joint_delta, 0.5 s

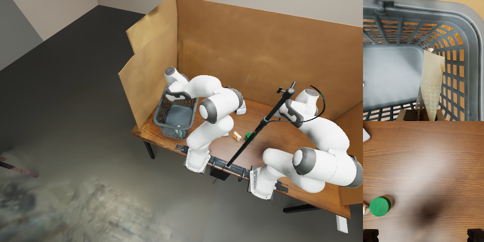R joints 0 -38 1 -158 -1 120 45, 331 -249 343, 0 -3 -100, 2 -100 3, 78. L joints 65 -22 -15 -149 -27 134 18, 301 562 337, 29 -2 -96, 95 10 28, 6. Camera -515 193 1300, 50 20 -84, 37 -93 0

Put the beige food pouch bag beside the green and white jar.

L542473457609611338378499
